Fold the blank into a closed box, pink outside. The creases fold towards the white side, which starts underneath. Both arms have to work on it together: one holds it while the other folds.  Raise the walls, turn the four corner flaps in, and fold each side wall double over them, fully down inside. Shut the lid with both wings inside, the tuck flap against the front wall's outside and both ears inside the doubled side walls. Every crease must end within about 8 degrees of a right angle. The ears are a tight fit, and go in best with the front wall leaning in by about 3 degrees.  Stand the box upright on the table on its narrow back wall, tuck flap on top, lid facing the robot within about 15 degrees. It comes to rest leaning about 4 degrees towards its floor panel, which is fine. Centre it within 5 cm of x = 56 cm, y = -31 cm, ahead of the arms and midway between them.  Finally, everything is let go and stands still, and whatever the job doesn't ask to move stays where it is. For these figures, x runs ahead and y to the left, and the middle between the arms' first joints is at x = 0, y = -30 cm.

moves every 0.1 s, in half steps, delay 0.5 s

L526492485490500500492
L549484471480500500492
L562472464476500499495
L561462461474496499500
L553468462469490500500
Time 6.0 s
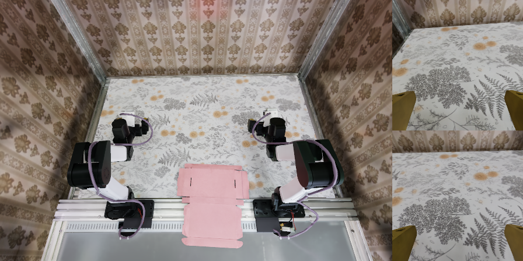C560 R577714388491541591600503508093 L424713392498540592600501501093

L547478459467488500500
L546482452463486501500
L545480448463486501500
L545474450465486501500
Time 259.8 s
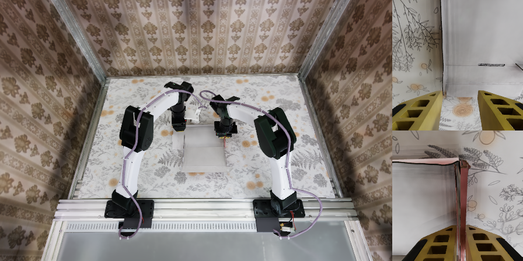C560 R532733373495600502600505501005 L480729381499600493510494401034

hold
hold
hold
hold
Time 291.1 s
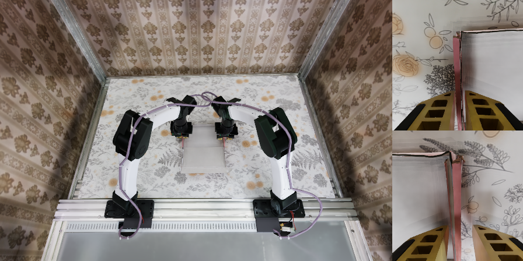C560 R532735372492600501600508501023 L483735374504600501600496502005

R502442502500486498506
R506464501499470496506
R506480501497458493500
R505488505500452492500
R504492509500450492500
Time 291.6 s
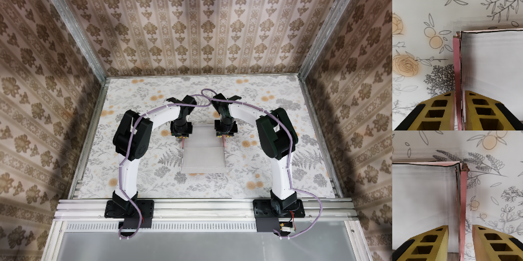C560 R530729374490599504599510502023 L483735374504600501600496502005

R504500509500448490500
R506504509498448489500
R506510509497448487500
R506516511497448487500
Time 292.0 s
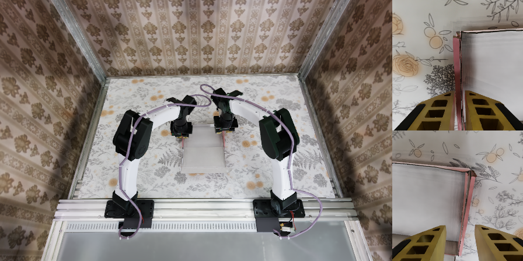C560 R529724376488599505598511518029 L483735374504600501600496502005

R508522510495448485500
R510522510495446485500
R510520512497446485500
R510522512497446485500
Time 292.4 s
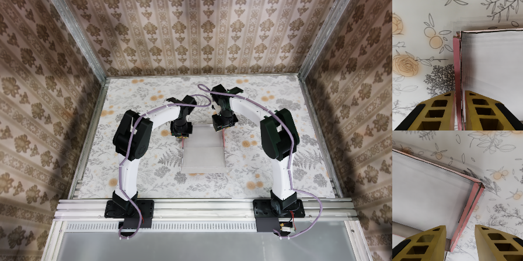C560 R527720379487599506590510542029 L483735374504600501600496502005

R508526512497448483500
R505528513497448483500
R504530511497448483500
R504530511497448485500
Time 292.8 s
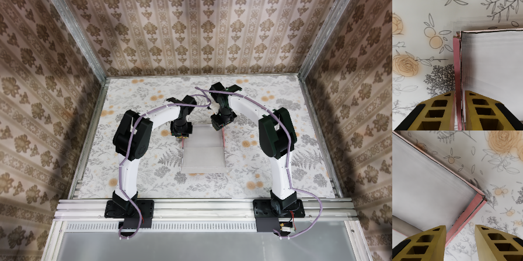C560 R525720381487599505577507564029 L483735374504600501600496502005

R502530511497446485500
R500530512497446485500
R500530512497446483500
R500530510495448483500
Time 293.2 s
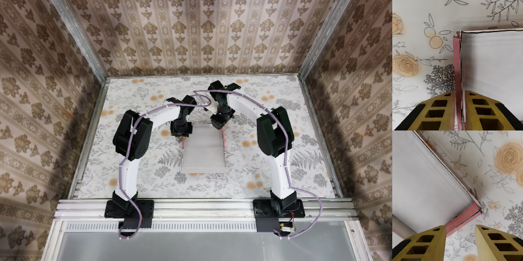C560 R524720384489599504559503581029 L483735374504600501600496502005

R498530508495448483500
R502530502495460487500
R502530500495460487500
R502532502495458487500
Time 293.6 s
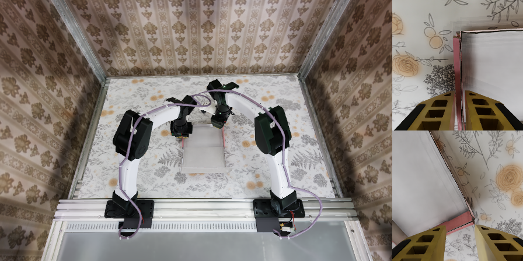C560 R522721387490599505533499594029 L483735374504600501600496502005

R500532502495466487500
R500530498495478487500
R504528493492488488500
R504526493492494490500
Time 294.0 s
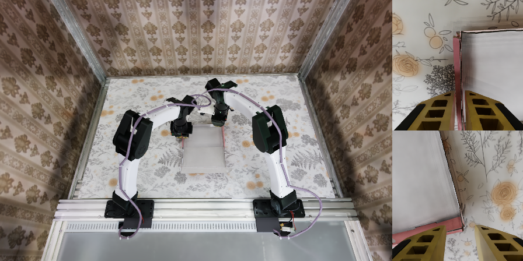C560 R521722389492600504516497599029 L483735374504600501600496502005

R506526493492496490500
R504528491492498490500
R506526491494500491500
R506516493495500495500
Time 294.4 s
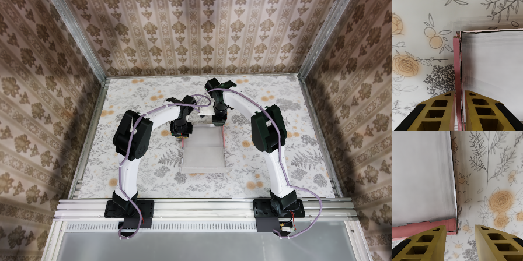C560 R521722390493600505503496600029 L483735374504600501600496502005

R501504496
hold
hold
R496498499
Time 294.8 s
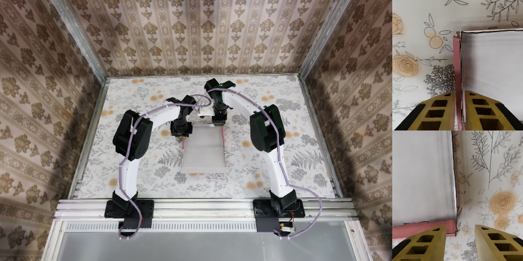C560 R522725389496600502502498600029 L483735374504600501600496502005

hold
hold
hold
hold
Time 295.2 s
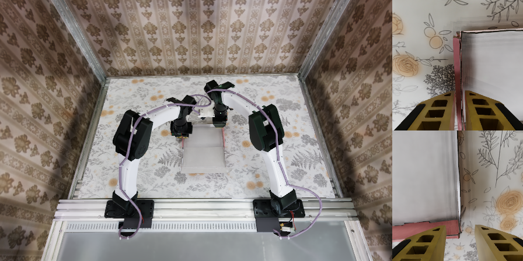C560 R522726389497600501501499600029 L483735374504600501600496502005

hold
R500510502
R500520502
R500526502
R500528502
R500532500
R500538498
R500540498
R500540500
R500538500
R500532500
R500526500
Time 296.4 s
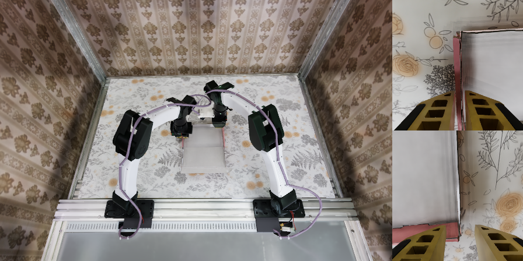C560 R522727389497600501501499600029 L483735374504600501600496502005

R500522500
R500520498
R500520498
R500520498
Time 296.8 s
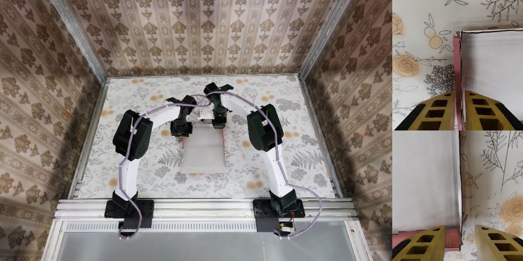C560 R522730389497600501501499600029 L483735374504600501600496502005

R500516498500500498471
R500510500500500500471
R500504500500500500489
hold
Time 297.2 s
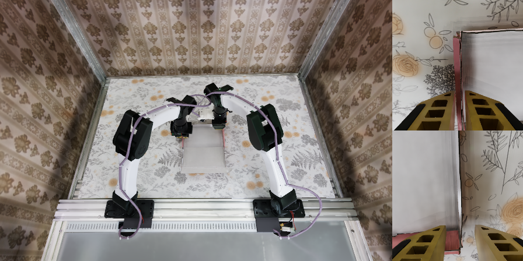C560 R522731389497600501501499600029 L483735374504600501600496502005

hold
hold
R502504498
hold
